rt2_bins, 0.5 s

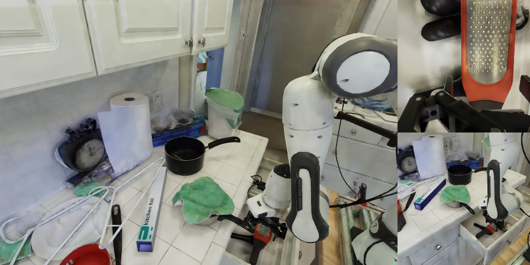R 308 -5 -124, -1 -5 -100, -100 4 1, 86. Camera 347 535 598, 39 -76 -52, -87 -49 6

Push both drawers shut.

0 128 128 132 129 128 126 5
